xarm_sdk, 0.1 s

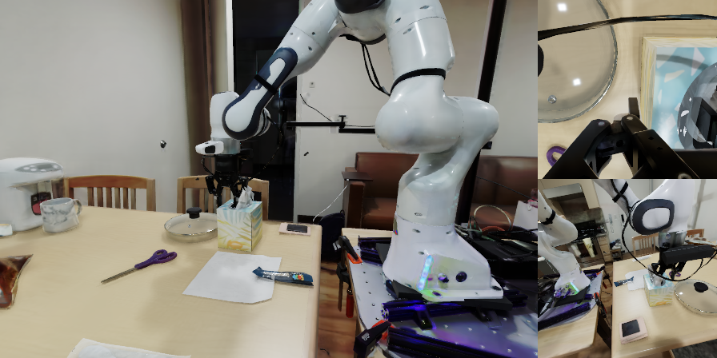R 507 -203 125, 0 1 -100, -99 10 0, 52. Camera 233 599 408, 17 -96 -23, -99 -17 1
arm.set_servo_cartesian([506.5, -203.2, 125.4, 180.0, 0.4, -95.9])
arm.set_gripper_position(506)

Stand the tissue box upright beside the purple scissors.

arm.set_servo_cartesian([511.2, -204.8, 123.7, 179.9, 0.3, -96.1])
arm.set_gripper_position(503)
